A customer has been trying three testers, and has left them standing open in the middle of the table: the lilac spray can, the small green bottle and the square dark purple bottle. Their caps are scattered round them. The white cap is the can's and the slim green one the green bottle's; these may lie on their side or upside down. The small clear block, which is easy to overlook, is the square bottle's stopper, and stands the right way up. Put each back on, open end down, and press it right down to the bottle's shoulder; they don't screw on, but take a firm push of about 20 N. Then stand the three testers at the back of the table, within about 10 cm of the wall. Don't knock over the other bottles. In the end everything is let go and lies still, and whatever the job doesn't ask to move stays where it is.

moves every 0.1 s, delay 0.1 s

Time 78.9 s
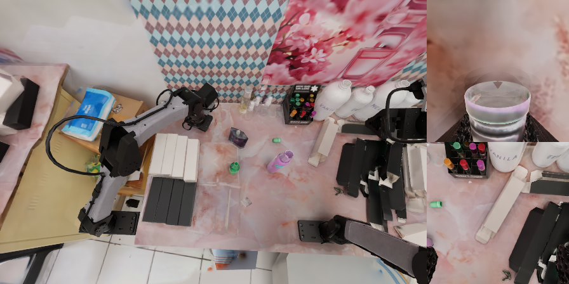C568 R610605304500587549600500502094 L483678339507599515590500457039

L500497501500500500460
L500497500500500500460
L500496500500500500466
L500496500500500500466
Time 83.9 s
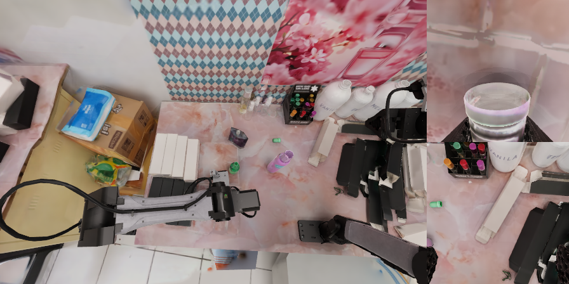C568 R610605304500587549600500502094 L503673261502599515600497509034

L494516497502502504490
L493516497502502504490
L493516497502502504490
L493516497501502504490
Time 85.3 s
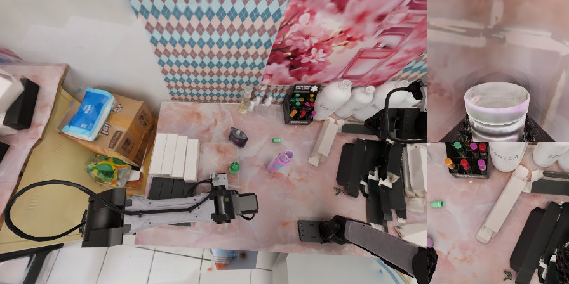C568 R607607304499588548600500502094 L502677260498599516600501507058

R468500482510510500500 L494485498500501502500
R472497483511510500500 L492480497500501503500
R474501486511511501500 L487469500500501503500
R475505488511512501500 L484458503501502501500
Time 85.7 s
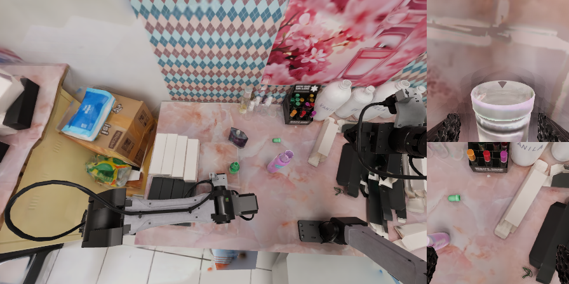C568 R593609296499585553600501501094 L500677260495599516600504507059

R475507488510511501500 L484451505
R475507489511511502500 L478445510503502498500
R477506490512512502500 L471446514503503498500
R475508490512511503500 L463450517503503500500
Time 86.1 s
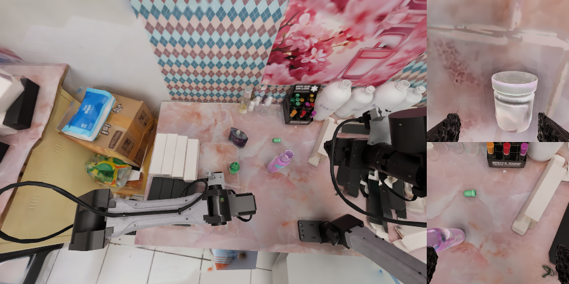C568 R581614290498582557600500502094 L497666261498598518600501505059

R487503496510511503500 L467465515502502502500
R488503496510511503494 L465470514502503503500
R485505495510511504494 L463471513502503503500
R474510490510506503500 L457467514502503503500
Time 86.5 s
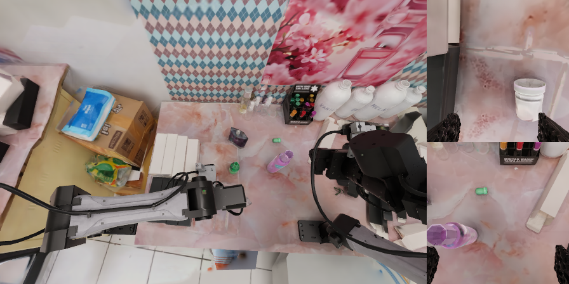C568 R572618286498579561600501501089 L489659265498598520600501504059

R483507494509507503500 L465467513502502502500
R484507496509508503494 L465468513503503501500
R481510496509508503494 L462471513503504503500
R473516492508505502500 L456471515503504503500
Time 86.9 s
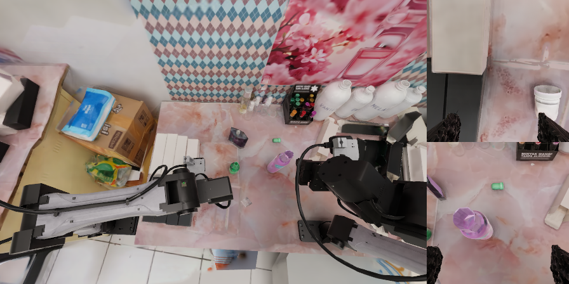C568 R563622281496576564600504502084 L481652269498597522600501503059

R479512495507506502500 L463472513502503502500
R480511496508506503494 L462472513502503502500
R478512494508506503494 L460473512502504503500
R474517491508504502500 L455473514502504503500
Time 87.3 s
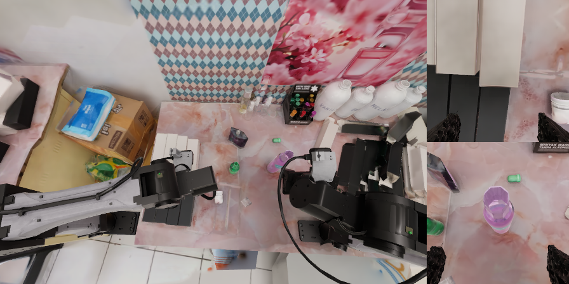C568 R554628277494575566600505504078 L472645274499597525600501502059

R480513494507504502500 L461476511502504503500
R481513495508505502494 L461476511502504502500
R478513494508504502494 L460478511502505503500
R473519490509502500500 L454477513503504503500
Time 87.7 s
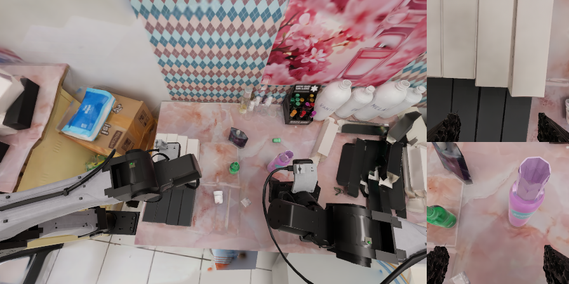C568 R545634272492573568600506505073 L463640278499596527600501500059

R481515494508503500500 L463479509502504502500
R482514495508503500494 L462479508502505502500
R480513494508503501494 L461480510502506502500
R474518490509502499500 L455479512502506502500
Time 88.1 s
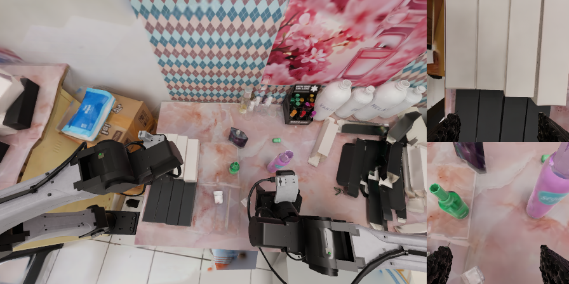C568 R536641268492571570600504507068 L454635283499596529600501499059

R481512494508502500500 L464482507502505502500
R479509495508502501494 L465482506502506501500
R476506494509502502494 L463483507502507502500
R469511490510501501500 L457481511502506501500
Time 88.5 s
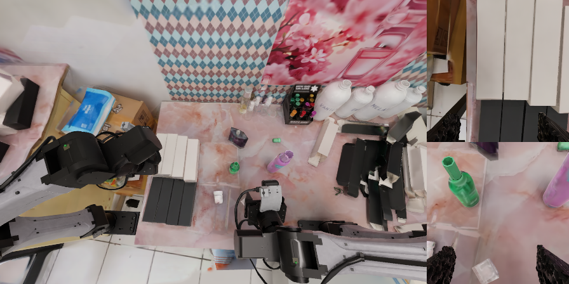C568 R529648264493570571600502507063 L444630288499595532600502497059

R466514488510500501500 L455478511502507500500
R466513489510501502500 L458479509502509500500
R466511490510501502500 L462480507501510499500
R465510489510501502500 L465479507501510498500
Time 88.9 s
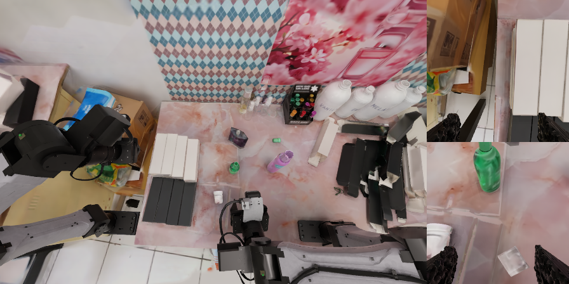C568 R518657258493567574600500509063 L429625295497593536600504497059

R465511488511500501500 L466477508502511497500
R466511488511500501500 L468474508503511496500
R471508491510500501500 L470470509505511494500
R476505493510500500500 L472468510506511494500
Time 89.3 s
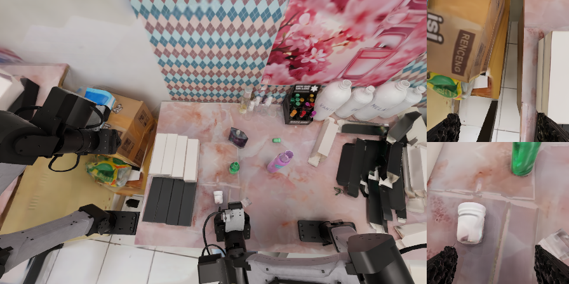C568 R506664252492564577599501511063 L414622300495593536600506496059

R480503495509500500500 L473468510507511494500
R488499499509500499500 L474468510507511495500
R498497502508500497500 L477470510507510495500
R503494505508501497500 L481473510506509495500
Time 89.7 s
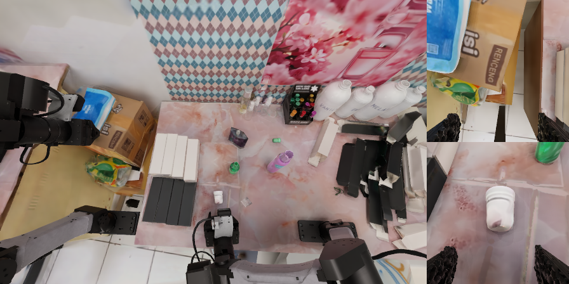C568 R500666249490562578599503511063 L401615304497592539600505496059

R504492505507501497500 L487477509505509495500
R504493506507500496500 L491479507505507495500
R506494506507500495500 L495480506505506496500
R506495505507500495500 L497481504505504496500
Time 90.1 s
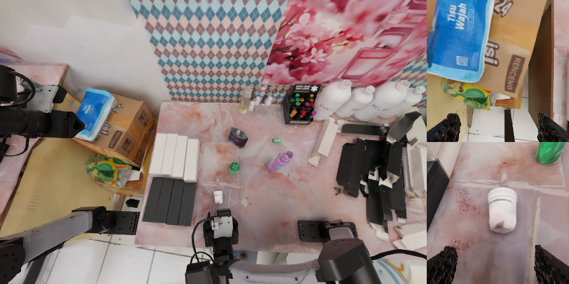C568 R500665250490560579599504510063 L394612308498592540600505495059

R505496503505500496500 L498482504506503496500
R504497502503500497500 L499483503506502495500
R502498501 L500483503506502495500
L500483504506502496500
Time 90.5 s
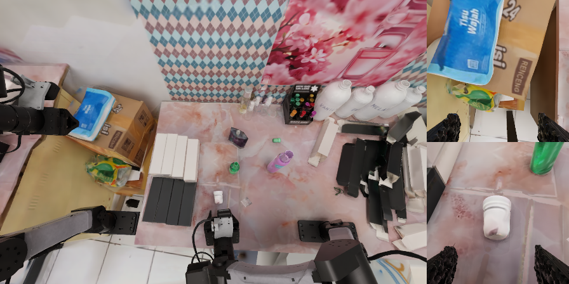C568 R501664251492557582599499510063 L391611309497591541600505497059

L500483504506502496500
L501484503505502496500
L503484502505503496500
L506485501505503496500
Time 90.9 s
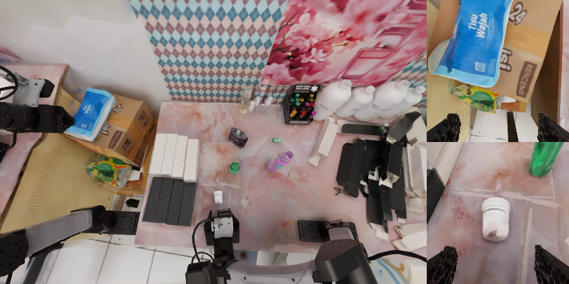C568 R501664251492557582599499510063 L389610310496591541600505498059

L507486500505504496500
L507487500505503496500
L507487501505503496500
L507487501505503496500
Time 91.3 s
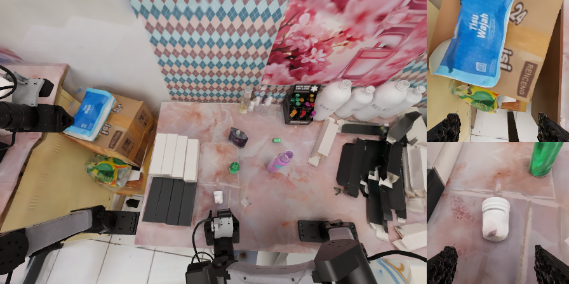C568 R501664251492557582599499510063 L389609310497591541600505498059

L506488501505503496500
L505492500503502497500
L504496499502502498500
L502497499
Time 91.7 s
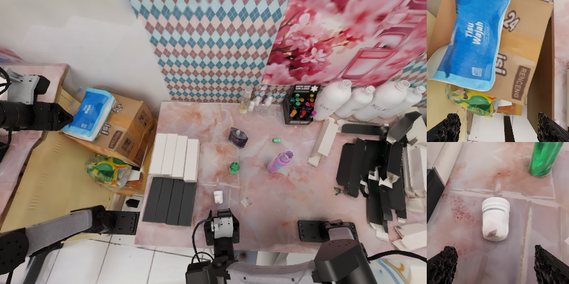C568 R501664251492557582599499510063 L390607310501590544600501496059

L501498499
L500498499
L500498499
L499498498
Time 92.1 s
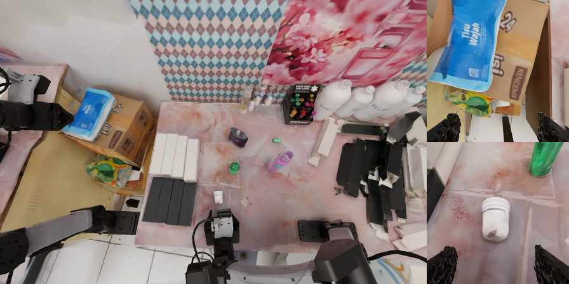C568 R501664251492557582599499510063 L390607310502590544600501495059

L499499499
hold
hold
hold
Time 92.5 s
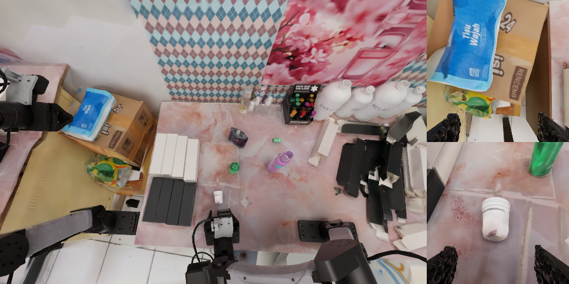C568 R501664251492557582599499510063 L390606310502589545600501495059

hold
R496507507499499502500
R492513514
R493520521
R498522526500500499500
R500523524
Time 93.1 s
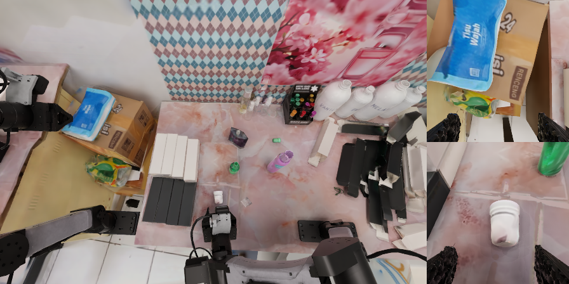C568 R499668256491557581600503509063 L390606310502589545600501495059

R500517516
R500515512
R501513510
R502513511501500498500
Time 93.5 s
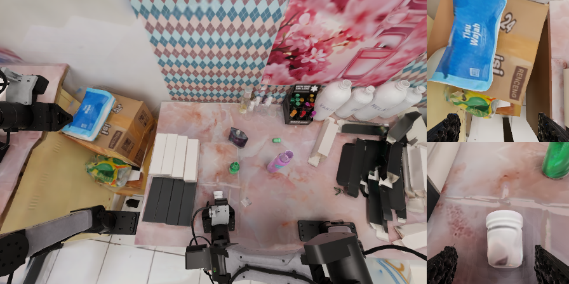C568 R498671259490557581599503510063 L390606310502589545600501495059

R503511509
R504511509
R503509509
R503509510
